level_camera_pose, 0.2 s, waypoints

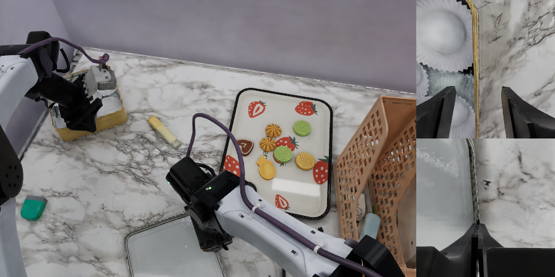R 15 726 195, -4 99 13, 94 -1 33, 2. L -296 689 497, 49 85 19, 39 -2 -92, 45. Camera 752, 0 84 54, 100 0 0
R504681299496599513594499533002 L426672374549585519539498408045

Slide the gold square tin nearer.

R503669299495599515594500534000 L426672374549585519539498408044
